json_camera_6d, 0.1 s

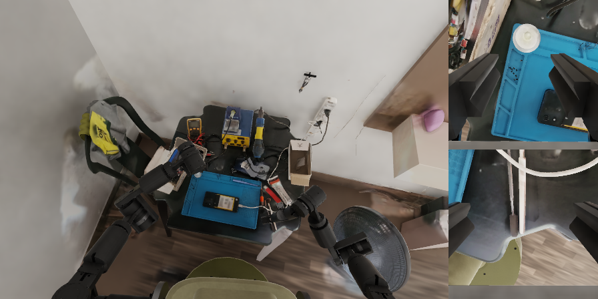R 233 308 1184, -4 34 94, 98 -17 11, 78. L -135 95 1223, -1 30 95, 100 -3 2, 46. Camera 1257, 1 -46 -89
{"right": {"position": [0.233, 0.308, 1.184], "rotation": [-0.199, -0.925, 0.324, 0.979, -0.174, 0.106], "gripper": 0.078}, "left": {"position": [-0.135, 0.095, 1.223], "rotation": [-0.031, -0.953, 0.301, 0.999, -0.026, 0.021], "gripper": 0.046}}

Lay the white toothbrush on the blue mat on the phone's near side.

{"right": {"position": [0.229, 0.308, 1.184], "rotation": [-0.189, -0.925, 0.329, 0.981, -0.165, 0.100], "gripper": 0.078}, "left": {"position": [-0.128, 0.098, 1.221], "rotation": [-0.027, -0.951, 0.306, 1.000, -0.025, 0.012], "gripper": 0.047}}
